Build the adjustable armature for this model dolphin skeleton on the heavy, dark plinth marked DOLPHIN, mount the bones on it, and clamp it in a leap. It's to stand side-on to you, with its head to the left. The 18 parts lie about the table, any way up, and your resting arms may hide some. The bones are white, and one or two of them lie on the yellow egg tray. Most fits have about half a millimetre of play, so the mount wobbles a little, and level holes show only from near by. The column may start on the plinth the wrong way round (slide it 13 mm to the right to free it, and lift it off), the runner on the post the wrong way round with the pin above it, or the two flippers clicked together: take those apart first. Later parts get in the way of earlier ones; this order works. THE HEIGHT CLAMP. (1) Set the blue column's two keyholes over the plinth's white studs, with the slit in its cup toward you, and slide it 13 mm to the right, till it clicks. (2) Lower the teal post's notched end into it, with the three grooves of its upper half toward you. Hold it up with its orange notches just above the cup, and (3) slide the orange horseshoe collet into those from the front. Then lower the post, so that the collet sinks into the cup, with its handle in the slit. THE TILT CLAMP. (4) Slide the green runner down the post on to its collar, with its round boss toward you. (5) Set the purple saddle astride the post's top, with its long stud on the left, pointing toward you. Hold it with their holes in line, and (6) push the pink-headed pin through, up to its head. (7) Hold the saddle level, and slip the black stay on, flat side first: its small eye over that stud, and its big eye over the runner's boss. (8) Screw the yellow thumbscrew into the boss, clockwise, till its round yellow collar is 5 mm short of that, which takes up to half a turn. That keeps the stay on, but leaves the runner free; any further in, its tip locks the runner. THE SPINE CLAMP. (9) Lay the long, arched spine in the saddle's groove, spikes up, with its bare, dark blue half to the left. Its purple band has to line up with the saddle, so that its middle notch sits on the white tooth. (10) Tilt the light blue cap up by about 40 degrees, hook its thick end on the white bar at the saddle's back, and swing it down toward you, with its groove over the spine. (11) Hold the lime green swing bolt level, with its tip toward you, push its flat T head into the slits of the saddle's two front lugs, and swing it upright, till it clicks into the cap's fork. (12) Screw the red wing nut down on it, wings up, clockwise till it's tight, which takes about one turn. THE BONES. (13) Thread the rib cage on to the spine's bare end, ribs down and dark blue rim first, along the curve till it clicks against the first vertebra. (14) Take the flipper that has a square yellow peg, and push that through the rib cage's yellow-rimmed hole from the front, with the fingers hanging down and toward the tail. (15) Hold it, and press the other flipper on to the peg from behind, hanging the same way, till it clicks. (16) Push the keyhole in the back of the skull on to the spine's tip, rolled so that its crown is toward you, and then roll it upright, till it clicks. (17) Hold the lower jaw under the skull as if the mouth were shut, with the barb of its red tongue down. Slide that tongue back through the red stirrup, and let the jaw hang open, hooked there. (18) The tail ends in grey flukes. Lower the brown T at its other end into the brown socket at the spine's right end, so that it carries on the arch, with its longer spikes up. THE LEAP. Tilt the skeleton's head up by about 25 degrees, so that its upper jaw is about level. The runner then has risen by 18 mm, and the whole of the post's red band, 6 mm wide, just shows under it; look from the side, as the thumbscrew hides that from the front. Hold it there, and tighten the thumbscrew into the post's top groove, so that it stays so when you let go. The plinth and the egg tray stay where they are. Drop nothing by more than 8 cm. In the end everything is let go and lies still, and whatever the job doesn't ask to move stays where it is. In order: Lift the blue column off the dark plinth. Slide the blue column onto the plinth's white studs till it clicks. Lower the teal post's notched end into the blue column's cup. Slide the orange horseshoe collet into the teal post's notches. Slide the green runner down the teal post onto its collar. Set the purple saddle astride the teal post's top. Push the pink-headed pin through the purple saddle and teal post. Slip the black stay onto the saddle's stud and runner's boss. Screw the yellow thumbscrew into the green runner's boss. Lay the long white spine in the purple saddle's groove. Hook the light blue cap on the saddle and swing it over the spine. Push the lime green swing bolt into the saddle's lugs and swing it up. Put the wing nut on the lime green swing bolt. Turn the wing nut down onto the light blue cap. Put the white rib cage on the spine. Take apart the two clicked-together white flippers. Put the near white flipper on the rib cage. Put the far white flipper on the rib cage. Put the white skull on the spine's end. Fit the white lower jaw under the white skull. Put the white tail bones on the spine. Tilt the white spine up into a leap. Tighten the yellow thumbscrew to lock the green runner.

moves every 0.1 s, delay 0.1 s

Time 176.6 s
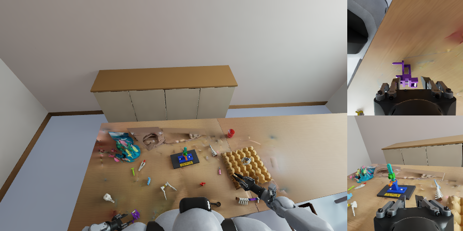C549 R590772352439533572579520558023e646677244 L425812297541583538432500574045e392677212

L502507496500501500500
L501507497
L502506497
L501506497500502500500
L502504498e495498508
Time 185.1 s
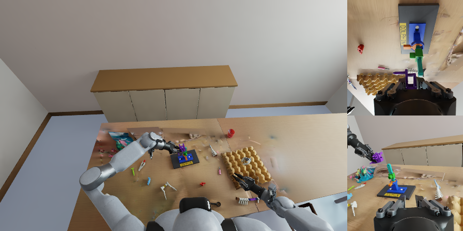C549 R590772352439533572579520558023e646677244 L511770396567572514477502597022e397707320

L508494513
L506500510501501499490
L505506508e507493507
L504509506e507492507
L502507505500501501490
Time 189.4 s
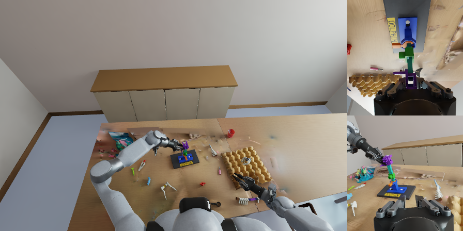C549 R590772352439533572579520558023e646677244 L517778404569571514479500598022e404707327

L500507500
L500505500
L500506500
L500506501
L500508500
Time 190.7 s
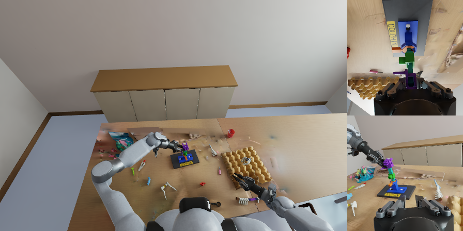C549 R590772352439533572579520558023e646677244 L517782404569571514479501598022e405708327

R495521508490509495512
R490523508489510493509
R488522508489510494500
R488521508488511494500
R488521508488511494500
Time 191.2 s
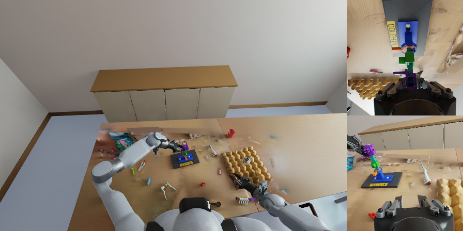C549 R589783357457552574590520539034e647678246 L517782404569571514479501598022e405708328

R487521509489510494500
R487521509489510494500
R488520510489510494500
R488520510490510494500
R488520511490510494500
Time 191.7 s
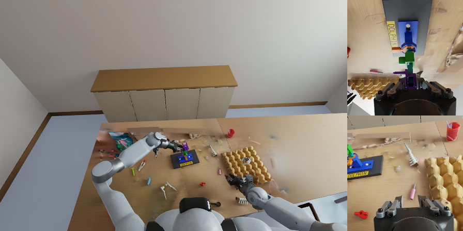C549 R586796361480572566598514514034e650689255 L517782404569571514479501598022e405708328

R488521510489510494500
R489520512489510494500
R491519512490510494500
R494511509495506497500
R496509508498502499500
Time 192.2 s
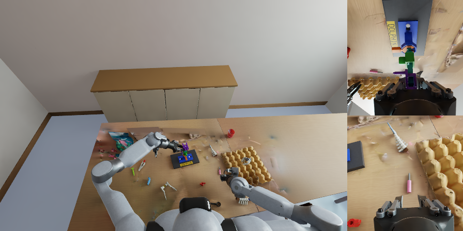C549 R582807365500585553600504494034e652708273 L517782404569571514479501598022e405708328

R501511508498502498500
R499511507
R499509505499501499500
R500508504e498512504
R500507503499501500500e498511503
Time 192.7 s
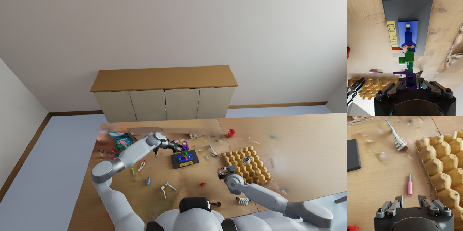C549 R581812369503586551600501492034e650714279 L517782404569571514479501598022e405708328

R501506503
R500506503499501500500
R500506503
R500505502499501499500
R500503501
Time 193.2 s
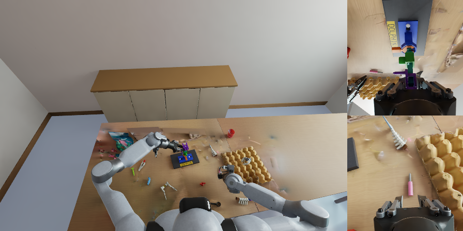C549 R581815370504587549599501490034e650717281 L517782404569571514479501598022e405708328

R499502500
hold
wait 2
R501508504
R502514507498500500500
R502512505
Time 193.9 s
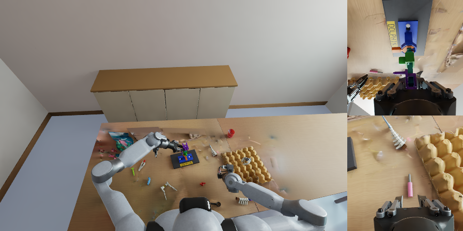C549 R581817371504587549599501490034e649719282 L517782404569571514479501598022e405708328

R501509505
R500509505
R500510505
R500507503
R500505502
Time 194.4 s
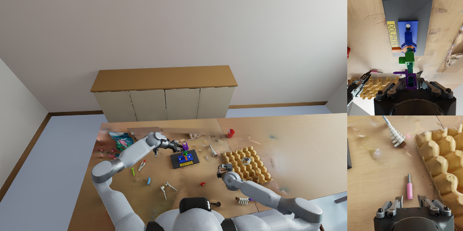C549 R582822374505588548599500490034e648722284 L517782404569571514479501598022e405708328

R500505502
R500506502
R500506502
R500506503
R500505502
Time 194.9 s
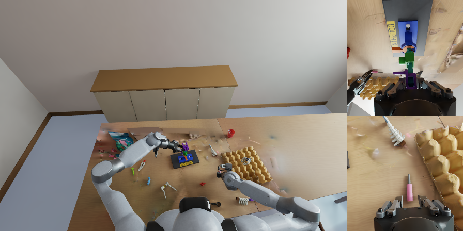C549 R582824375505588548599500490034e647723285 L517782404569571514479501598022e405708328

R499503501499500500465
R499502500499500500465
R499501499500500500476
R500500499500500500489
R500501499500500500489
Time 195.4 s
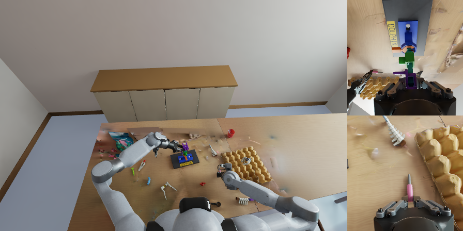C549 R582825376505588547599500490011e647724286 L517782404569571514479501598022e405708328

R500500499500500500489
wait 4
R500490500
R500479500
R496470504
R492470505501499500490
R480474505502496501490
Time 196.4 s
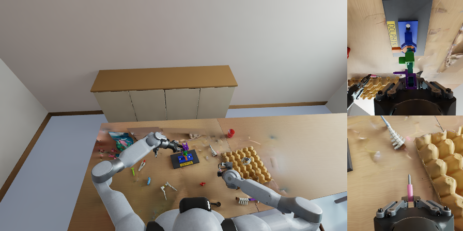C549 R581817375505588546599500490011e648721285 L517782404569571514479501598022e405708328

R472477506503495501490
R469481505502495501490
R468481505502495502490
R467480505502496502490
R467480505502496501490
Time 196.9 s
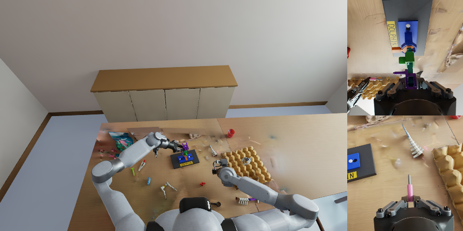C549 R568808376500587549600502497011e646723290 L517782404569571514479501598022e405708328

R466480506502495501490
R466480505502495501490
R468480505502495501490
R468480505502495501490
R468479506503495501490
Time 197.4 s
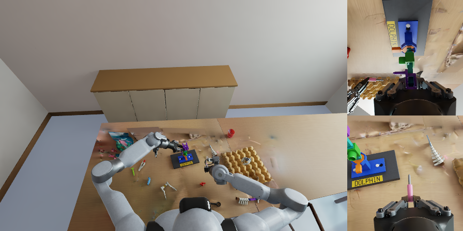C549 R552799377495586550600503505011e641728299 L517782404569571514479501598022e405708328

R468480505503495502490
R468481505502495502490
R467480505502495501490
R468480506502496501490
R469481505502496501490
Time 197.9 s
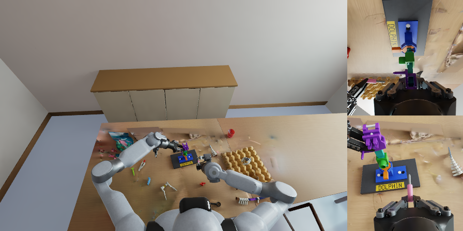C549 R536791379489585552599505513011e634731310 L517782404569571514479501598022e405708328

R470481506502496501490e485490526
R473483505502496501490e487485524
R482487505502497500490
R487493507
R490495511
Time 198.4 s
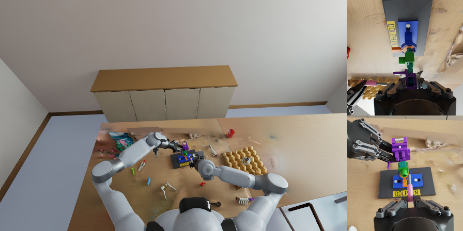C549 R524784380485583553598506519011e627729320 L517782404569571514479501598022e405708328

R492496512500499500490e495484512
R494496510e498480511
R496495510
R495497507
R495497506501499500490
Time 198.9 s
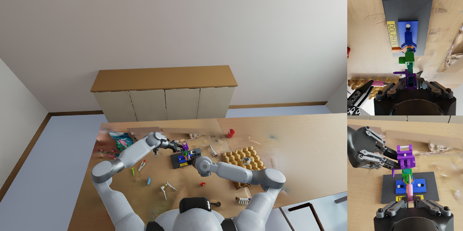C549 R521782385484583553598506520011e624724325 L517782404569571514479501598022e405708328

R496497505e499487505
R496497505e499484506
R497497506
R497498504
R498499502
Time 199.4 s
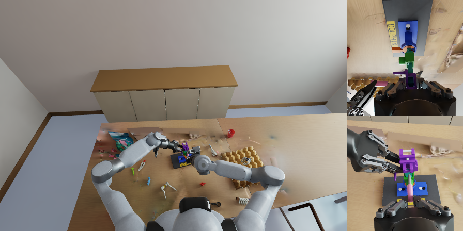C549 R519782387484583553598505521011e623720327 L517782404569571514479501598022e405708328

R499499502
R499499501
R499498501
R499498501
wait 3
R499499502498500500490
R499499504495499500490
R499497507495499500490
R499497508495500500490e496483508
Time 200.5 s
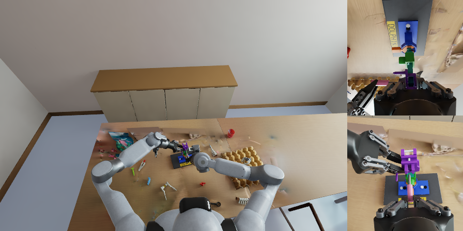C549 R518781388483586549597507522011e622719329 L517782404569571514479501598022e405708328

R499498505497500500490e497482507
R502498505
hold
hold
hold
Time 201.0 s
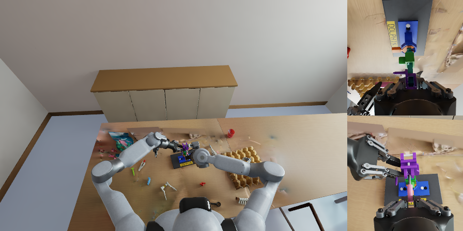C549 R518780389483587546597507522011e621714330 L517782404569571514479501598022e405708328

hold
R500501502
R499501504
R499500503
R499500504e498489503
R499500505e498487504
R499499506
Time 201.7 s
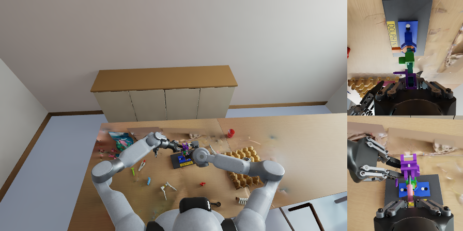C549 R517781390483587546597507522012e621713331 L517782404569571514479501598022e405708328

R498500506
R498500506
R499499506
R499499504e498492503
R499499505e497491503
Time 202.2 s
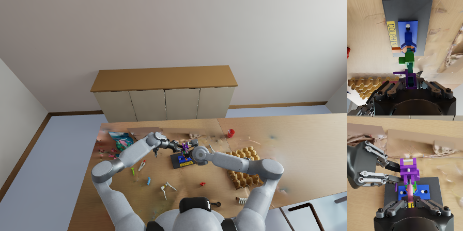C549 R517781393483587546597507522012e620711332 L517782404569571514479501598022e405708328

R499500506
R498500506
R499499504
R500499504
R500498505e498492502
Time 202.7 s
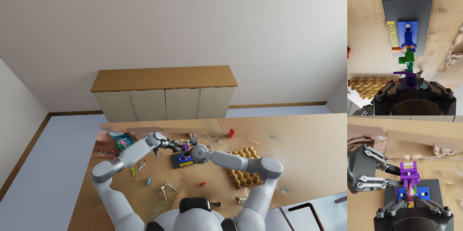C549 R516781395483587546597507522012e619709333 L517782404569571514479501598022e405708328

R500498507e497490503
R500498505
R500498503
R500498503
R500499501
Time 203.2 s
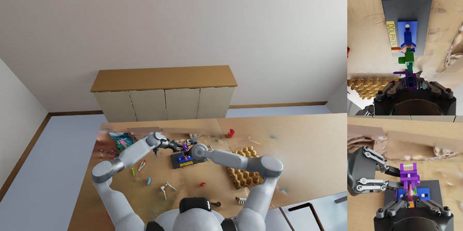C549 R516781396483587546597507522012e618707334 L517782405569571514479500598022e405708328

R500500500
hold
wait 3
R500500500500500500514
R500500500499500500510
R500500500499500500508
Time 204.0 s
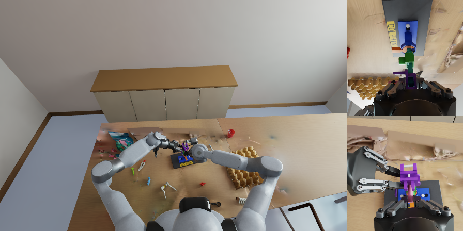C549 R516781396483587546597507522016e618707334 L517782404569571514480501598022e405708328

L499501502
L499501502
L499500502
hold
hold
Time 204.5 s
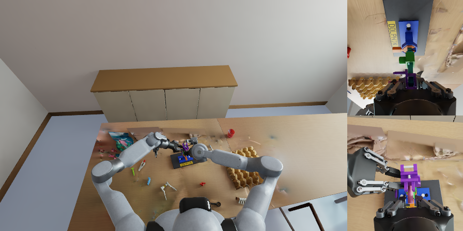C549 R516781396483587545597507522021e618706334 L517782404569571514480501598022e405708328

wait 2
R502490495
R504480489
R506475487501500500532
R507478485501499500532
R512493479499493498522
R517506473497488496506
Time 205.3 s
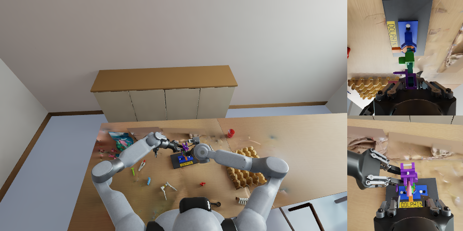C549 R519772390483588545597507524049e622703331 L517782404569571514479501598022e405708328

R516510477497491496500
R516511477498491496500
R518513474497488495500e516490483
R518515474496489495500e515487484
R518513475497489495500
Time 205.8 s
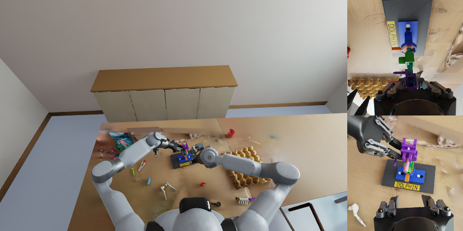C549 R529778376482592536590500544052e630697322 L517782404569571514479501598022e405708328

R519514472497488495500
R519513474497489496500
R522513475497489495500e498444486
R523515473497488494500e494448487
R522514475497490494500
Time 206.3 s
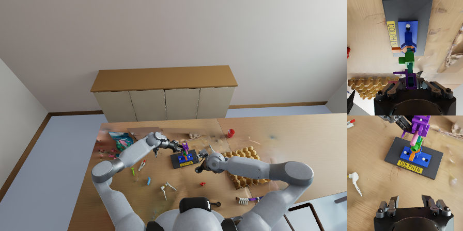C549 R537783364482594528580497560052e633681316 L517782404569571514479501598022e405708328

R521514474496490494500
R520514472496488495500e492468491
R520513474497489495500
R521514473497489495500
R520515470496488495500e494481494
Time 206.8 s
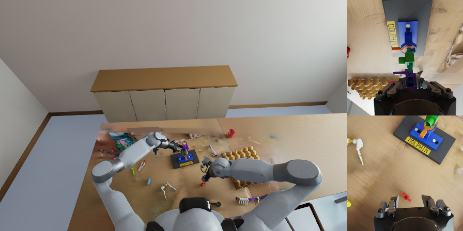C549 R549790351486597520564494577052e630666311 L517782404569571514479501598022e405708328

R518513473496490495500e492481496
R519513474496489495500
R519514471496488495500
R518513472496490496500e492486498
R517513472496489496500e487481501
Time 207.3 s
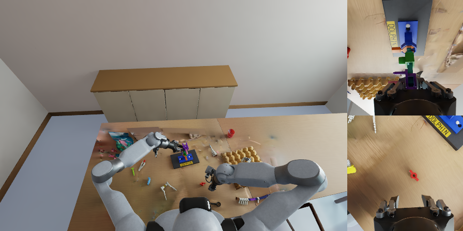C549 R558796339491599512548494588052e628661309 L517782404569571514479501598022e405708328

R521514472496488495500
R518513472496490496500
R518512472496489496500e481484507
R517512472496489495500e473480512
R519511475496490495500
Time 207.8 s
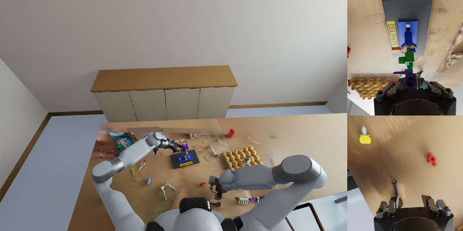C549 R567802327497600506528495596052e622654311 L517782404569571514479501598022e405708328

R511508482497494498500
R507511487498497499500e476492515
R504513490499497499500e469492522
R507513490498497498500
R504511491
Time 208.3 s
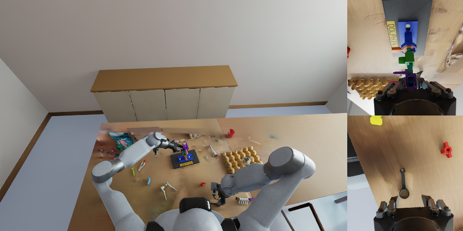C549 R572807321500600503518497598052e611650317 L517782404569571514479501598022e405708328

R503509495499499499500e484501513
R502507496e481498513
R504506496
R503506495499499499500
R502506496
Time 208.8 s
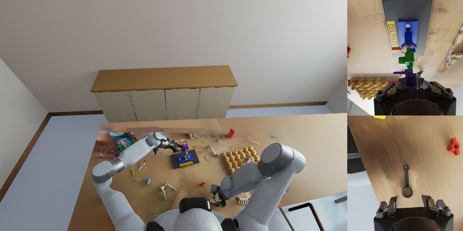C549 R574810319502600502517498599052e606651322 L517782404569571514479501598022e405708328

R502506496
R501504498e492500506
R500502498e492498504
R501501499
R501501498
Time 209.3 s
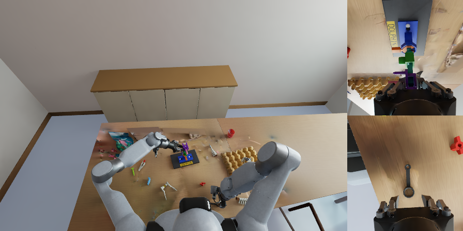C549 R574812318502600502516498599052e603652325 L517782404569571514479501598022e405708328

R501501498
hold
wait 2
R499508499500499499500
R498515499
R498512499
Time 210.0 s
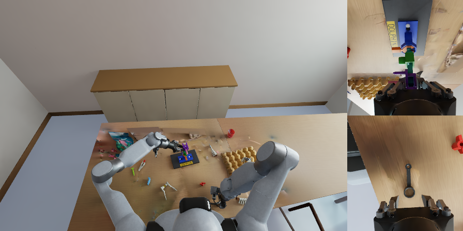C549 R574814318503600502515498599052e603653326 L517782404569571514479501598022e405708328

R499510500499500499500
R500510501e490508511
R500510501e490508511
R501506500
R501505500
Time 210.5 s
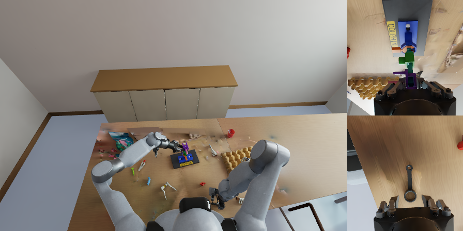C549 R574819317504600501515499599052e600659332 L517782404569571514479501598022e405708328

R500505500
R500506500
R499506501
R499506501
R499504501
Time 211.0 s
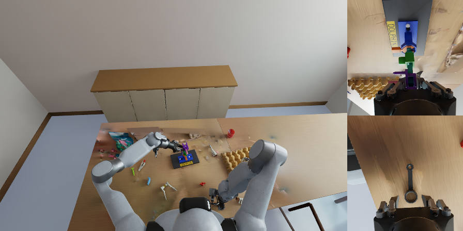C549 R574822317504600501515499599052e600662334 L517782404569571514479501598022e405708328

R499502501500500500460
R499500501500500500460
R499500501500500500460
R499500501500500500472
R499500501500500500472
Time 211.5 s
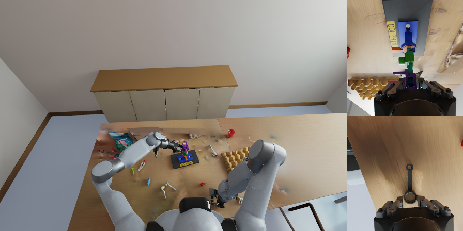C549 R574823317504600501516499599029e600662334 L517782404569571514479501598022e405708328

R500500500500500500472
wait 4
R500488500
R500476500
R497473505503500501490
R494476508505501503490
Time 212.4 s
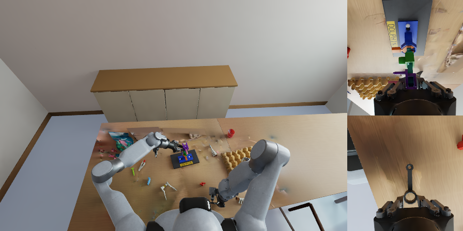C549 R574817318504600501515498599029e601657331 L517782404569571514479501598022e405708328

R487484517509504507490
R481490525514505510490
R479492527515505510490
R479492525515506510490
R478493526515506511490e531521492
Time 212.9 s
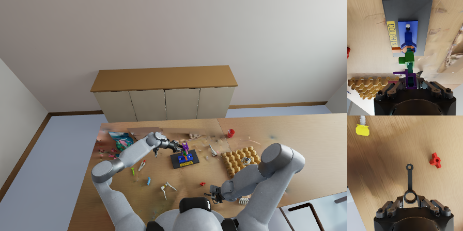C549 R565811330491597523524480595029e609655323 L517782404569571514479501598022e405708328

R477494524515505511490e531527495
R477493526515505511490
R477493525514505511490
R478493526515506511490
R478494526515506511490
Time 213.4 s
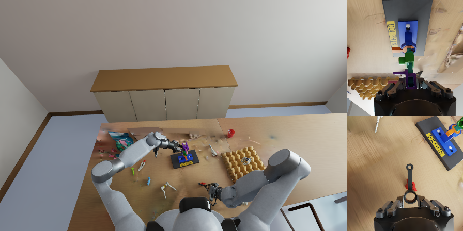C549 R554808345477583551538460583029e620668323 L517782404569571514479501598022e405708328

R478495525514505511490
R479495527515505511490e507544510
R480495527515506511490e504547510
R480495526514506511490
R478494527515506510490
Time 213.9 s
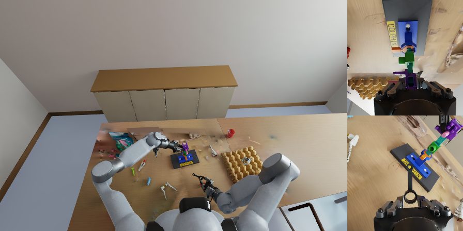C549 R542805360469560574555448565029e623689328 L517782404569571514479501598022e405708328

R478494528515506510490
R478495527515505511490e492549507
R479495529516505511490e495551501
R481496529515506510490
R480494529515506510490
